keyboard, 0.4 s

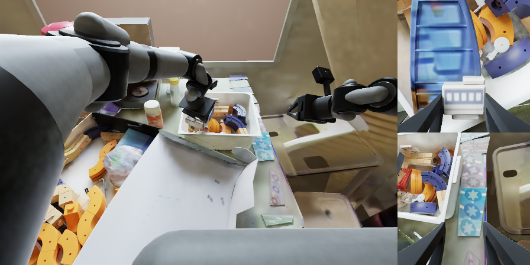R 298 384 462, -25 71 66, 96 24 10, 40. L 9 466 528, 17 95 25, 85 -1 -52, 41. Base. Camera 608, 0 71 70, 100 -1 0

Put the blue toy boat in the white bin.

L> d3 f9 w1 l1 x6
